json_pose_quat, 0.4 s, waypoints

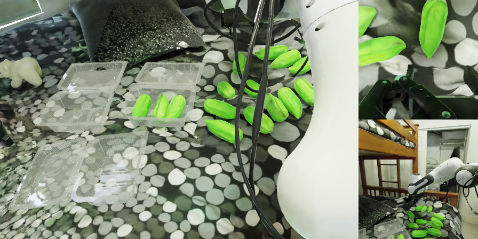R 825 157 140, 31 1 -95, -1 100 1, 70. Camera -250 176 724, 72 16 -67, 13 -99 -10
{"arm": {"position": [0.825, 0.157, 0.140], "rotation": [0.157, -0.002, 0.988, 0.006], "gripper": 0.070}}

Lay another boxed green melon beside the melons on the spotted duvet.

{"arm": {"position": [0.731, 0.262, 0.150], "rotation": [0.089, 0.005, 0.996, 0.016]}}
